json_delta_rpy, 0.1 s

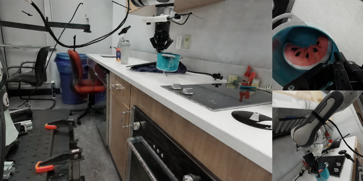R 647 263 132, -1 2 -100, -45 90 2, 3. Camera 204 -479 170, 39 88 -27, 92 -38 6

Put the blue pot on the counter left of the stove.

{"arm": {"position": {"x": -5.7, "y": 13.4, "z": -0.7}, "grip": 0.00}}
